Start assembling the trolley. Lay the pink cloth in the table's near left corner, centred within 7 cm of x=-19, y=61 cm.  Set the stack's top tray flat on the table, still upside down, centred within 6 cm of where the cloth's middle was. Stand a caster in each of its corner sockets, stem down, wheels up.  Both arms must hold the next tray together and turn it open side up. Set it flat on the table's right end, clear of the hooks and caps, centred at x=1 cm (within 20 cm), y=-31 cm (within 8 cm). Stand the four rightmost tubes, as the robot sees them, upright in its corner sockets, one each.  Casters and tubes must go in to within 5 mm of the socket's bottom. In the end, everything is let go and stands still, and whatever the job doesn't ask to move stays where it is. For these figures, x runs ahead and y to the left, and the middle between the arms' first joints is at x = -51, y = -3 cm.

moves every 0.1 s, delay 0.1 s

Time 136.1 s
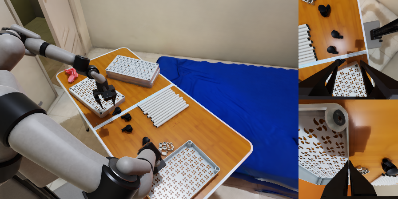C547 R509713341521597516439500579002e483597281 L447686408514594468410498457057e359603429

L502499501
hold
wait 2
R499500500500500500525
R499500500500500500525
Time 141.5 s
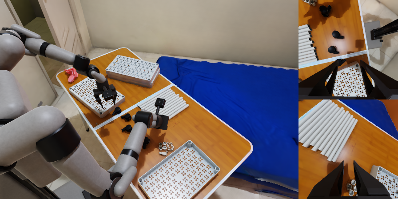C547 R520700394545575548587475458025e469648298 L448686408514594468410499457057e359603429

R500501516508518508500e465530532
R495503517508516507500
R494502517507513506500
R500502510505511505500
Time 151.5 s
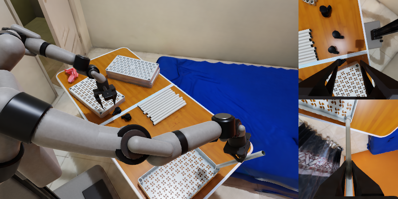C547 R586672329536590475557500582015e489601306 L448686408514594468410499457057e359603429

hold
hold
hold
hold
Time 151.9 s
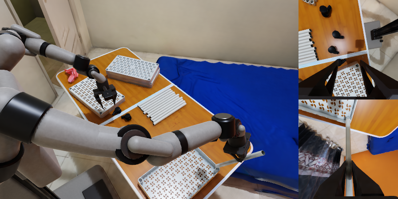C547 R586672330536590476557500582015e489602306 L448686408514594468410499457057e359603429

hold
R501502499
R503504499
R504504499
R501507501
R499506502
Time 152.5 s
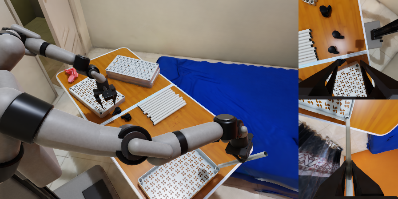C547 R588672329536590476557498582015e489603307 L448686408514594468410499457057e359603429

R499503501
hold
hold
hold
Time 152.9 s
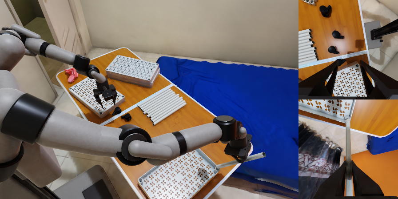C547 R587673329536590477557499582015e489605308 L448686408514594468410499457057e359603429

hold
hold
hold
hold
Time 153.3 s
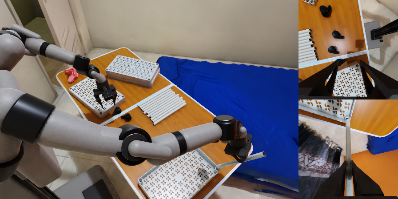C547 R587673329536590476557499582015e489605308 L448686408514594468410499457057e359603429

hold
R499503499
R498505500
R498506500
R501504498
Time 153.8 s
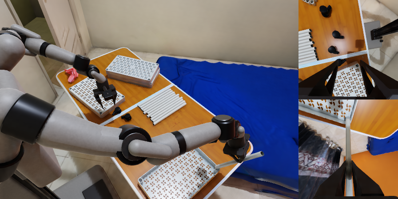C547 R586675330535590475556501583015e489605308 L448686408514594468410499457057e359603429

R502504497
R500505498
R501504500
R502503500
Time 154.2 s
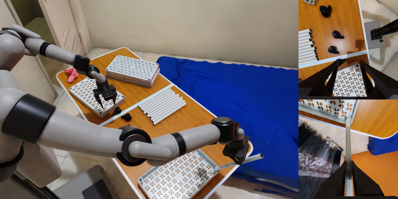C547 R586676329535590475557500582015e489606308 L448686408514594468410499457057e359603429

R500500502498499496490
R496501504497499496490
R493498504497500494490
R492497499496502491490
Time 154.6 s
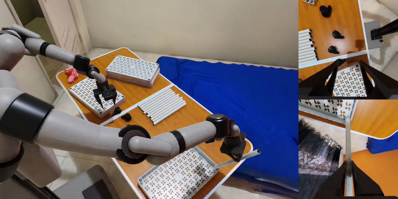C547 R585676332540588473555500583015e489604307 L448686408514594468410499457057e359603429

R490496501493501490490
R491497500495501492490
R492498500496501493490
R493499499496502494490
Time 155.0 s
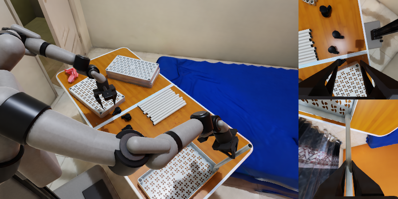C547 R582675334551579467555499583015e488602300 L448686408514594468410499457057e359603429

R493499501496501494490
R493501501495500495490
R494502500496500495490
R495503499497501496490
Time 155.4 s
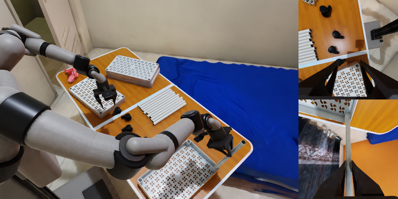C547 R579674336557573463556499583015e488602299 L448686408514594468410499457057e359603429

R496503499
R496503499498500498490
R496504499497500498490
R495504500497500497490
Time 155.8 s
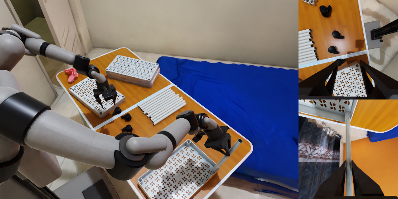C547 R578674336560570461556499583015e487602299 L448686408514594468410499457057e359603429

R496503500497501497490
R496503500
R498502499
R500501497
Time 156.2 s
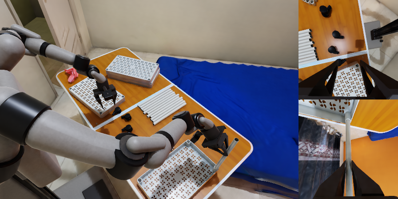C547 R576675337561567459556500583015e487603299 L448686408514594468410499457057e359603429

R500501497
R500501497
R500501497
hold
hold
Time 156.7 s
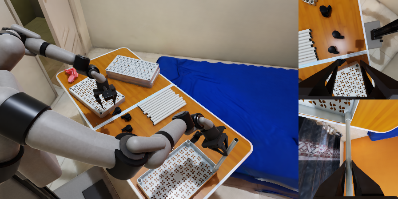C547 R576675337561567458556500583015e487603299 L448686408514594468410499457057e359603429

R500502499
R500504500
R500506499
R500505500
R501504501
R501504502
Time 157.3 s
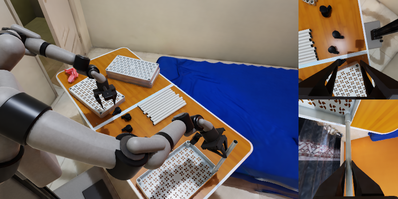C547 R576677336561567457557501582015e487604300 L448686408514594468410499457057e359603429

R501503502
R502501502
R502499502501499499522
R502498502501499499522
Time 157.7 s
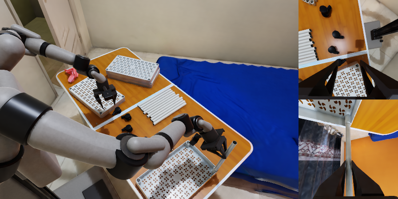C547 R576678336560567457557501582016e487605300 L448686408514594468410499457057e359603429

R502498502501499499520
R502498503
R501499502
hold
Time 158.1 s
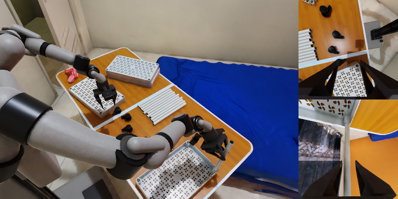C547 R576678336561567458557501582035e487605300 L448686408514594468410499457057e359603429

hold
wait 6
R489493508502501502500
R478487516504502504500
R471485520505502506500
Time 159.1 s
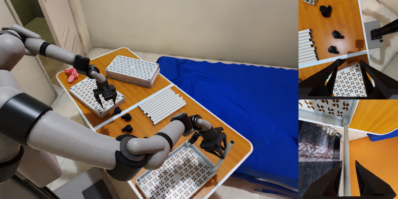C547 R573677339560569460556499583036e487604299 L448686408514594468410499457057e359603429

R483489512503501503500
R486498509506506502500
R481505512511512503500
R476511520514513504500
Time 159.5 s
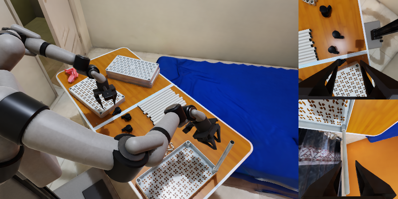C547 R566673345556575464563491577036e487602298 L448686408514594468410499457057e359603429

R479512524514512503500
R480514523514513503500
R479515522515513503500
R478514523515512503500
